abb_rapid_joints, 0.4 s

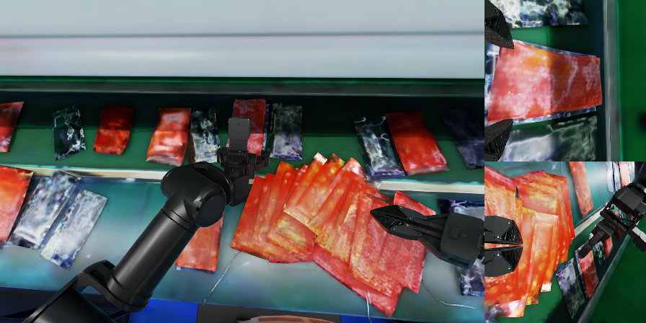R joints 24 -88 37 -114 -37 -25 10, 255 -210 117, 39 75 -54, 89 -46 0, 0. L joints -3 17 -28 -103 43 43 41, 456 99 9, 67 -3 -74, -5 -100 0, 92. Camera 153 53 645, 38 8 -92, 6 -100 -6
T_ROB_R: MoveAbsJ [24.3,-88.0,36.8,-114.0,-37.0,-24.6,9.7], vmax, fine, tool0;
T_ROB_R: g_MoveTo 0.0;
T_ROB_L: MoveAbsJ [-2.6,16.5,-28.4,-103.1,43.1,42.9,41.5], vmax, fine, tool0;
T_ROB_L: g_MoveTo 92.0;

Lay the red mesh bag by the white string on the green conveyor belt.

T_ROB_L: MoveAbsJ [2.3,18.7,-25.0,-116.4,48.2,49.5,48.0], vmax, fine, tool0;
T_ROB_L: g_MoveTo 92.4;
